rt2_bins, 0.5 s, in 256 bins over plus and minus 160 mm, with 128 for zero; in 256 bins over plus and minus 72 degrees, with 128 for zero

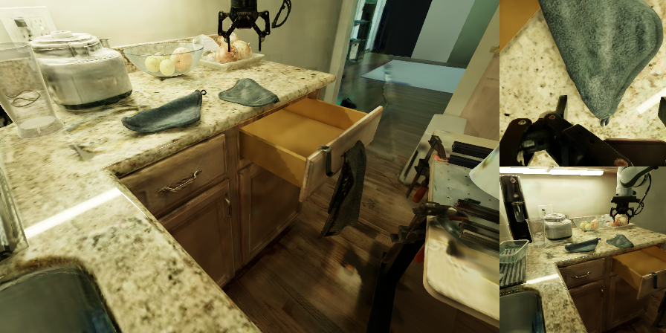R 720 16 124, 3 -6 -100, 81 58 -1, 88. Camera 276 675 261, 44 -68 -59, -84 -54 0

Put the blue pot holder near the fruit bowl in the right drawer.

0 150 101 78 128 128 132 0
